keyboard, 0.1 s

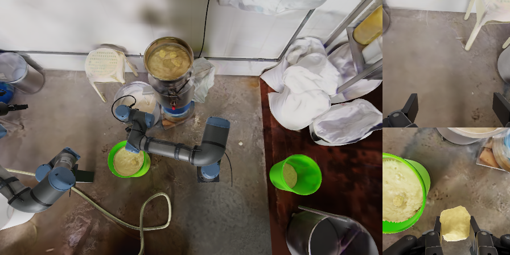R -338 1248 366, 2 100 1, 79 -2 61, 33. L -999 1076 445, -3 88 47, 100 0 5, 87. Camera 1772, 1 96 28, 100 -1 0

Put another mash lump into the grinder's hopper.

R> d7 r18 w13 i1 j1 x1
